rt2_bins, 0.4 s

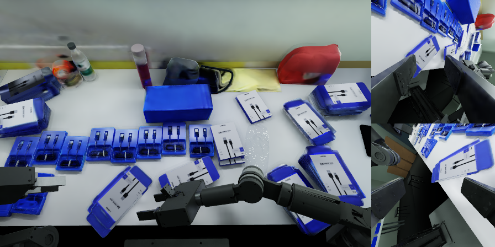R 322 57 148, -6 87 -49, 59 -36 -72, 86. L 378 327 197, 20 -64 -75, 20 -72 67, 42. Camera 259 -46 800, 47 0 -89, -1 -100 0

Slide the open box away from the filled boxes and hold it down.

0 140 109 108 86 110 141 0 128 128 128 128 128 128 136
